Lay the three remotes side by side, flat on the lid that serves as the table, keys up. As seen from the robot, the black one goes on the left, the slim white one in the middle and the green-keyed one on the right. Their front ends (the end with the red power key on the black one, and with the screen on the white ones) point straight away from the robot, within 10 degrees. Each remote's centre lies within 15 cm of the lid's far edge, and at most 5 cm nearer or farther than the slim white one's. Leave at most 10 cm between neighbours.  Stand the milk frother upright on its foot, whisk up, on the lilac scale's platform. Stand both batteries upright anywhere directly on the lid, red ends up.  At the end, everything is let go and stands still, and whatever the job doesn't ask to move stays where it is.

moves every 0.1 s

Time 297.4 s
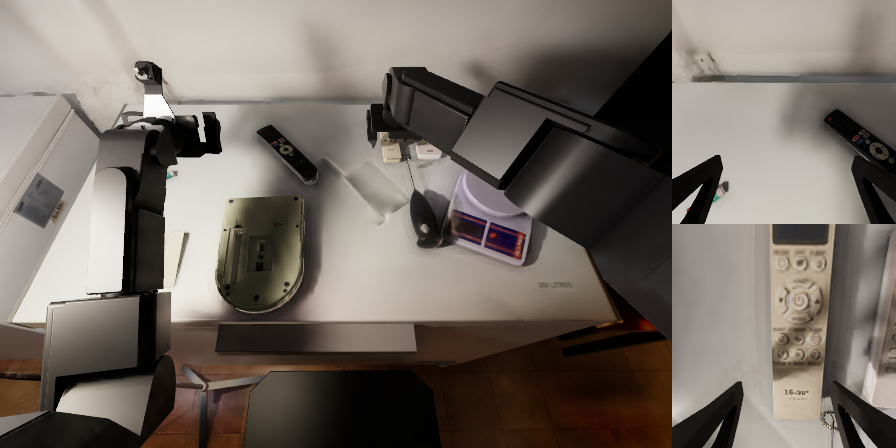C559 R533621379499598518600500503067e572552308 L435594363499550586600500501099e430598248

R492467500505495501500
R477471497508490502500
R455484485511482504500
R443493480514478504500
R439503471512477504500
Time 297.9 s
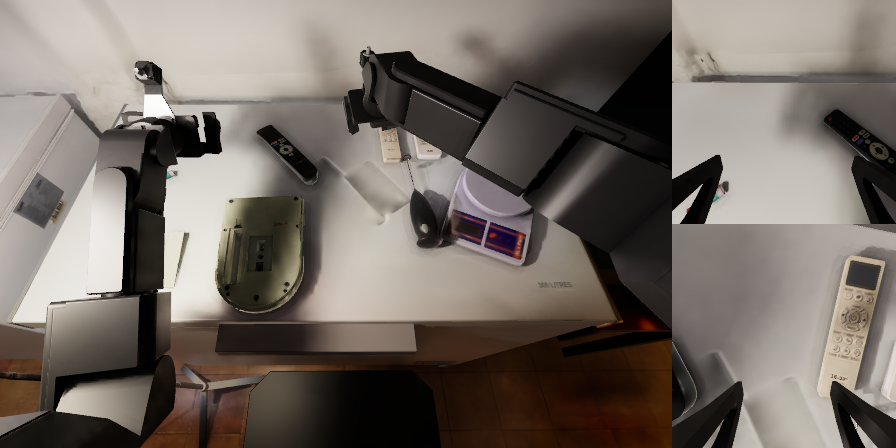C559 R516610376488593535596503526067e576553307 L435594363499550586600500501099e430598248

R438506469511476505500
R440501473512478505495e489521491
R441498475511480504495e484519492
R447501475507483505500
R461499483507487504500
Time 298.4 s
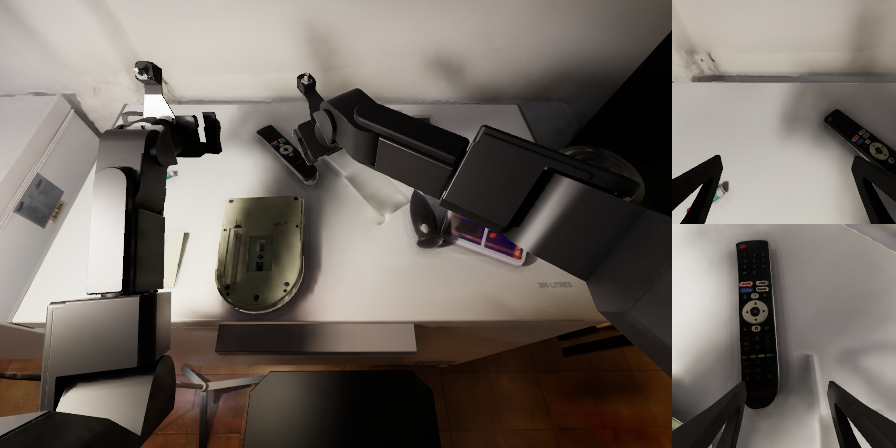C559 R490610365467583545582501558062e572561303 L435594363499550586600500501099e430598248

R477500490505492502500
R484503491502494501500
R489504492501496500500
R495504494
R497503495
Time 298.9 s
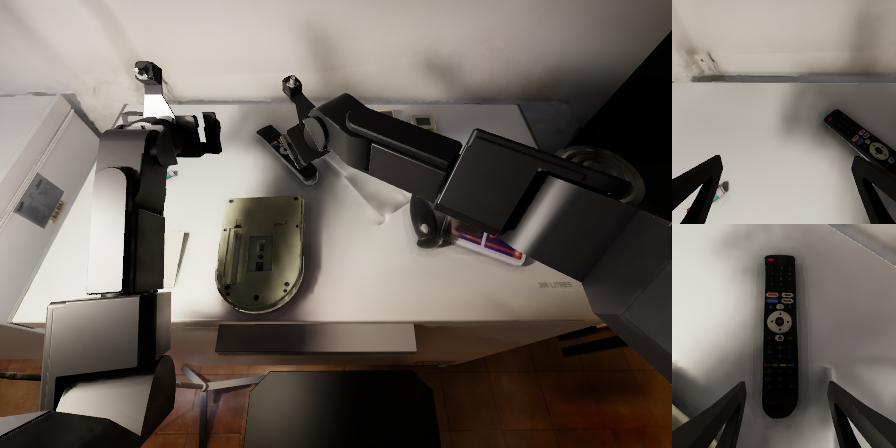C559 R486609364463580546578499563062e570562303 L435594363499550586600500501099e430598248

R497503495
R497503496
R497503496
R497502496
R498501498
R498500499
hold
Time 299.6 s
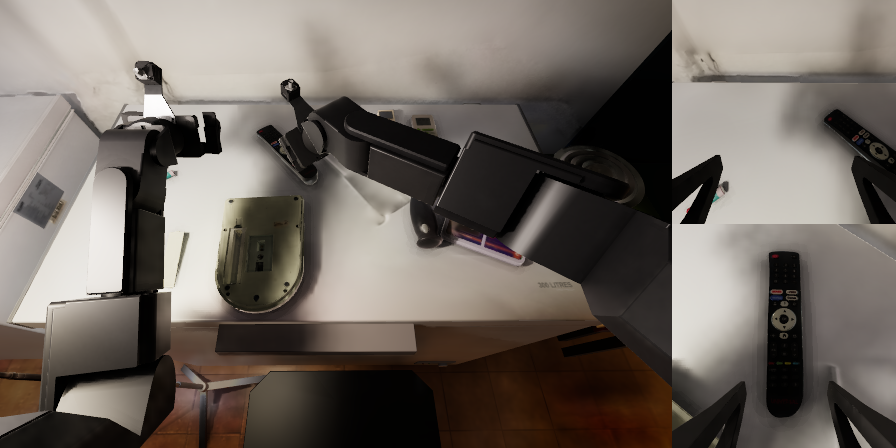C559 R485610363463581546577500563062e570562303 L435594363499550586600500501099e430598248

hold
hold
hold
R498511503
R496522506
R498532507498502499500
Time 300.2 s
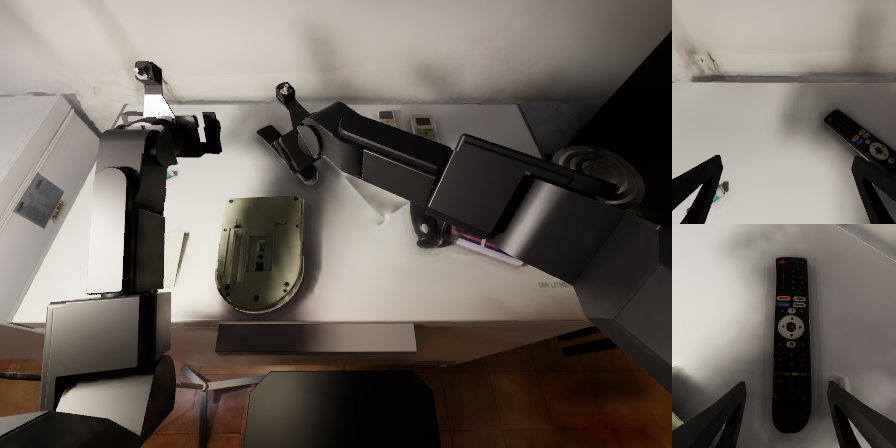C559 R482613363461579547576500565062e567563303 L435594363499550586600500501099e430598248

R502534507497503498500
R504528508498503498500
R504523508
R504517506
R505515504
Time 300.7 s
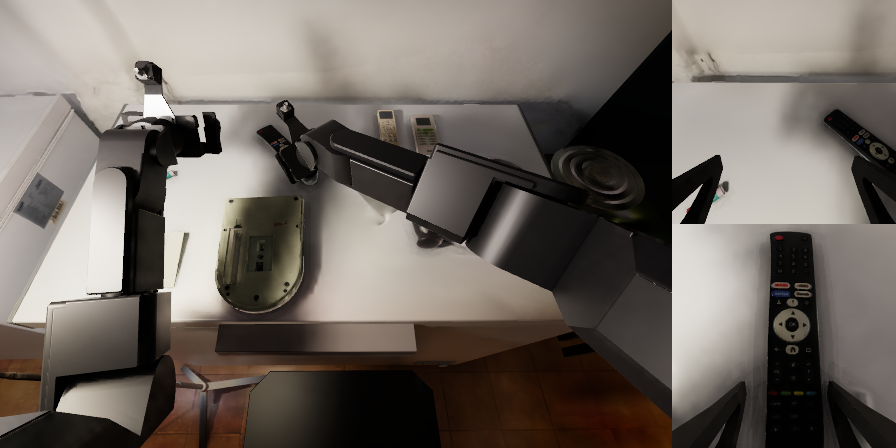C559 R481623366462580547577500564062e561565302 L435594363499550586600500501099e430598248

R504510503
R504508502
R503506502
R504505502
R504504501
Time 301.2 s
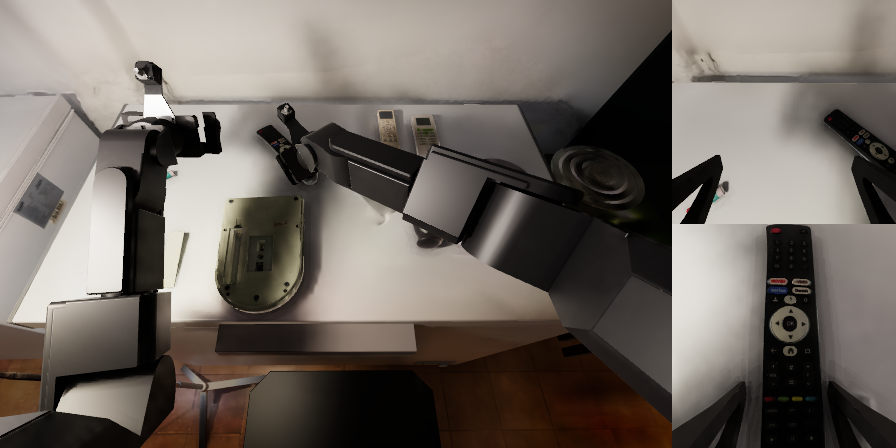C559 R481625366462580547577499563062e560565302 L435594363499550586600500501099e430598248

R504503501
R504503501
R503503501
R502502500
hold
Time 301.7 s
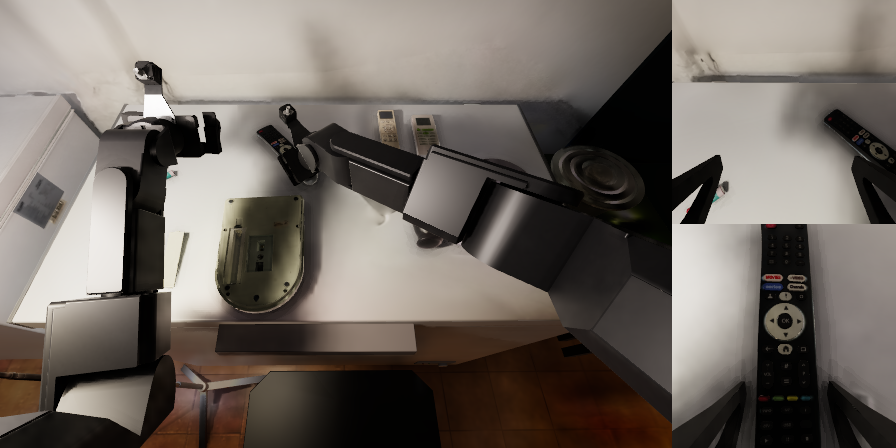C559 R481626367463581546578499563062e560565302 L435594363499550586600500501099e430598248

hold
hold
R500500500500500500467
R500500500500500500467
R500500500500500500481
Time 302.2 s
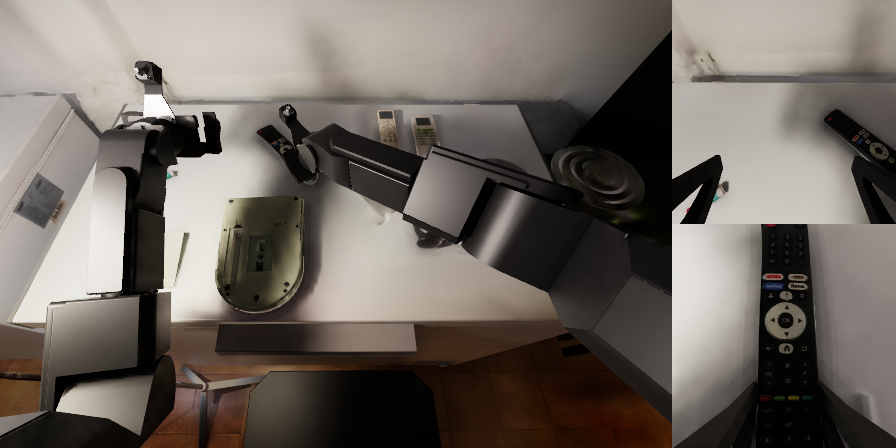C559 R481626367463581546578500563044e560565302 L435594363499550586600500501099e430598248

R501500500500500500486
R500500500500500500486
R500500500500500500486
R500497500
R501495500
R500485500
R499476501
R498467503
R501462506
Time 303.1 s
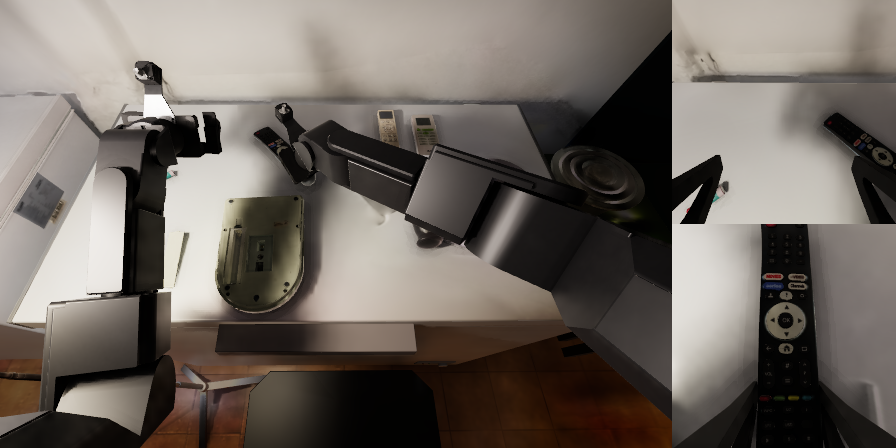C559 R481623364464583544578500563044e561565302 L435594363499550586600500501099e430598248

R501462509503499502490
R499466509503499502490
R499475508503500502490
R500482508503500502490
R502486508503501501490
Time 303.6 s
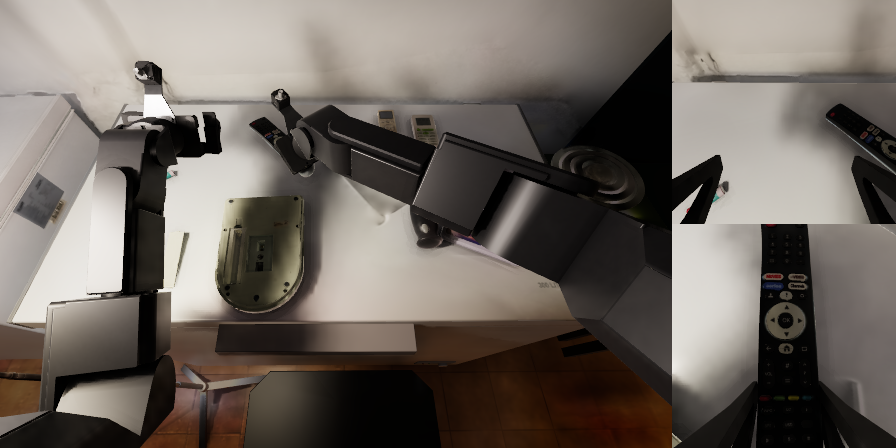C559 R480616364463582544577500564044e563562304 L435594363499550586600500501099e430598248

R503486508503501501490
R502486507
R502486507
R502488507
R501492505
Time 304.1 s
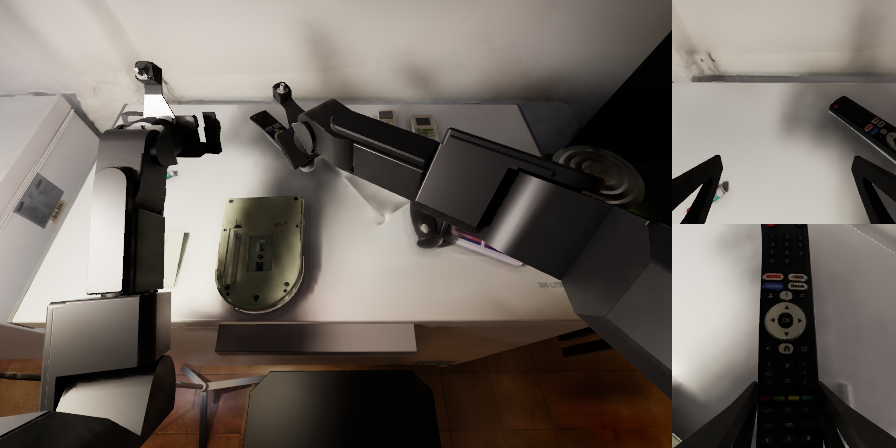C559 R481614366463581545577500563044e564561304 L435594363499550586600500501099e430598248

R500497502
hold
hold
R509500503500505500490
R516500506500510500490
R527503508499516500490
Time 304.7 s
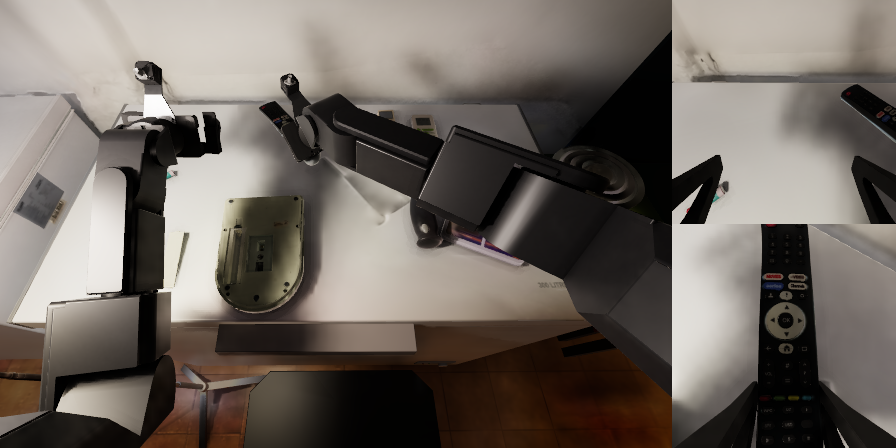C559 R486611369468580551584499554044e565562304 L435594363499550586600500501099e430598248

R534505509499520500490
R539509508498522501490
R541510508498523501490
R540508509499523500490
R538508509498523500490
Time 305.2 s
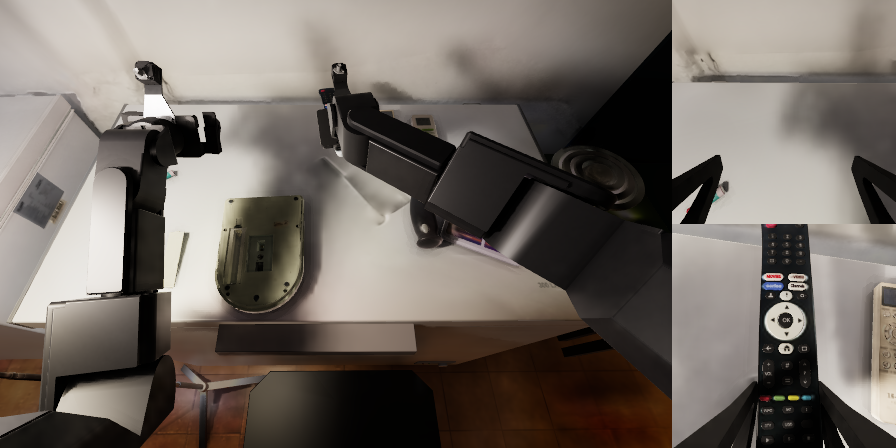C559 R506611377491580560599500515044e568565302 L435594363499550586600500501099e430598248

R527522506498516500490
R518537503498510499490
R507542494496505499490
R497537491495502500490e485516490
R495523494497501500490e488511493
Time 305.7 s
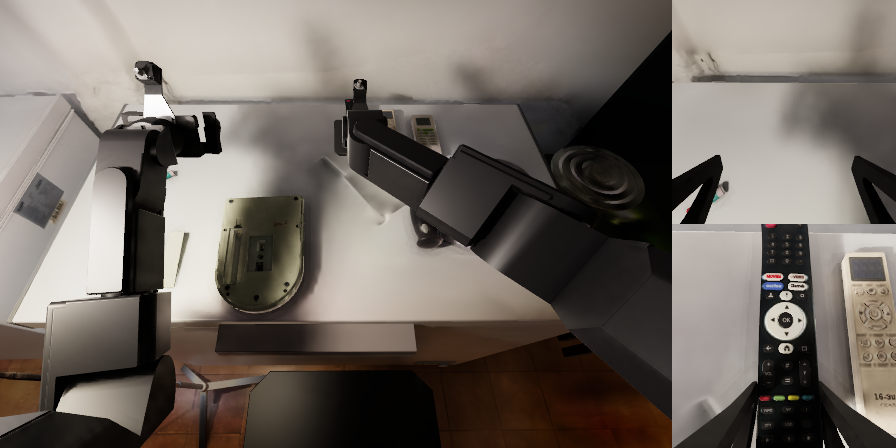C559 R514622379500580560600499502044e566569299 L435594363499550586600500501099e430598248

R496516495
R497514495
R497513495
R496512494
R494511493
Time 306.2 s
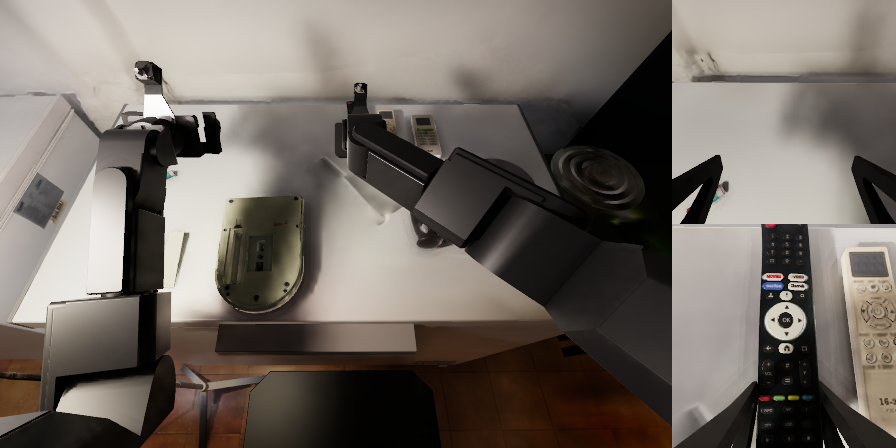C559 R515624380501580560600499501044e564570298 L435594363499550586600500501099e430598248

R494510493
R494509493
R495509494498500501527
R495509494498500501527
R497508494498500500520
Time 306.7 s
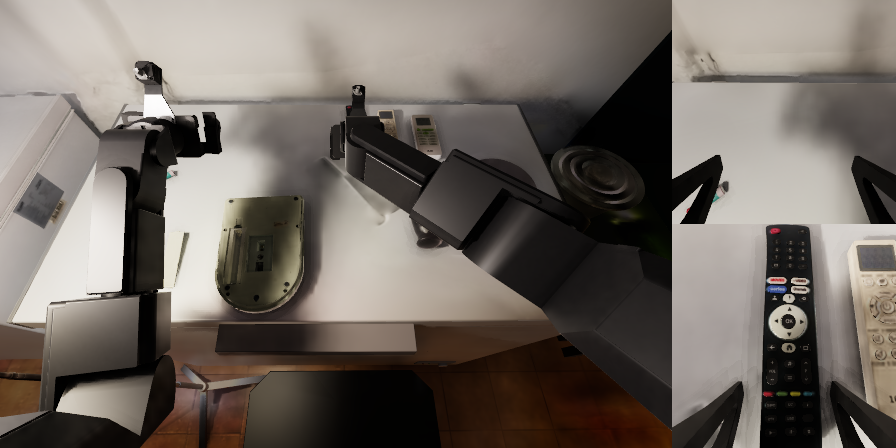C559 R513625379500580560600500501068e564570298 L435594363499550586600500501099e430598248

R499506496
R500504498
R500502499
hold
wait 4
R500491498
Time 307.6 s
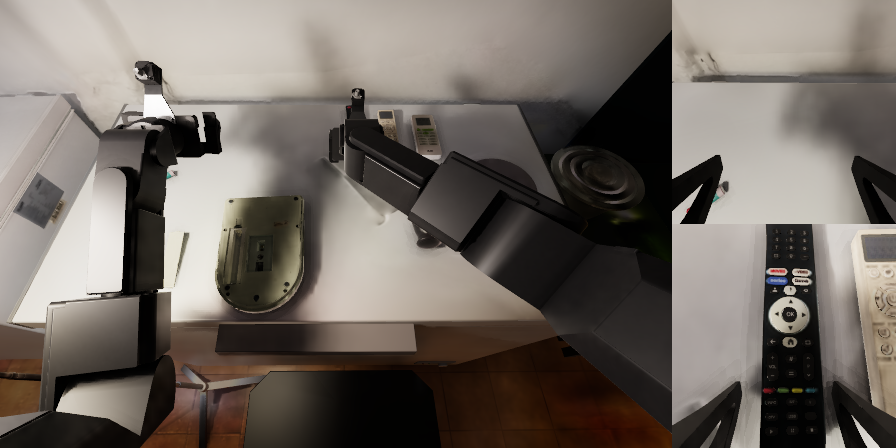C559 R513626378501581558600499500069e564571298 L435594363499550586600500501099e430598248

R500483497
R498470497
R501462498503498500500
R512464490500497500500
R519465483498497500500
